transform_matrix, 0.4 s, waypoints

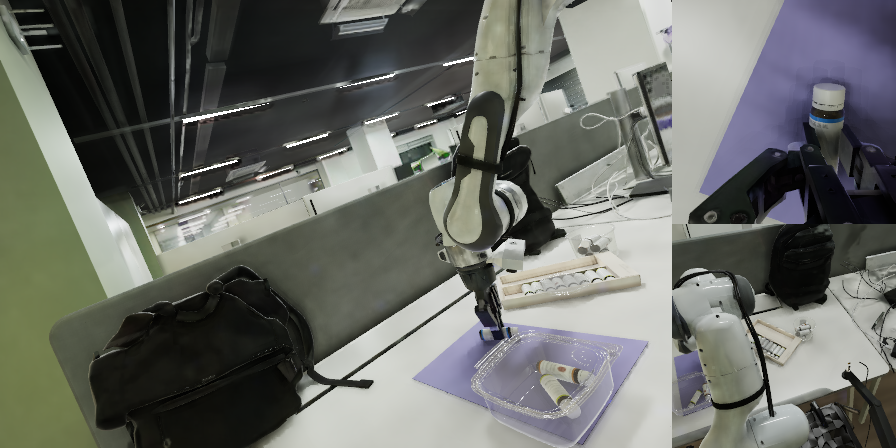R 572 65 24, 0 0 -100, -46 89 0, 22. Camera 63 607 411, 88 -46 -6, -45 -81 -37
matrix: -0.889 -0.458 0.000 0.572 -0.458 0.889 -0.003 0.065 0.001 -0.002 -1.000 0.024; gripper: 0.022

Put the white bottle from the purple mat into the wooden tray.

matrix: -0.844 -0.536 -0.004 0.584 -0.536 0.844 0.005 0.040 0.000 0.006 -1.000 0.078; gripper: 0.000
